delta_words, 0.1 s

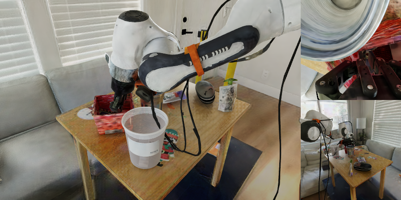R -113 390 570, -22 94 24, -25 19 -95, 18. Camera 435, 0 52 85, 100 0 0

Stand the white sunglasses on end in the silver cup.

R left 7 down 10 away 2 tipleft 2
